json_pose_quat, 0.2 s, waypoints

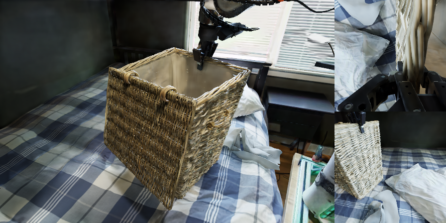R 551 -42 486, 14 -10 -98, 17 98 -7, 20. Camera 229 665 734, 49 -70 -52, -82 -58 1
{"arm": {"position": [0.551, -0.042, 0.486], "rotation": [0.076, 0.080, 0.993, -0.043], "gripper": 0.020}}

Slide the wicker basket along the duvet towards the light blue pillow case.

{"arm": {"position": [0.545, -0.068, 0.494], "rotation": [0.101, 0.072, 0.991, -0.043], "gripper": 0.000}}
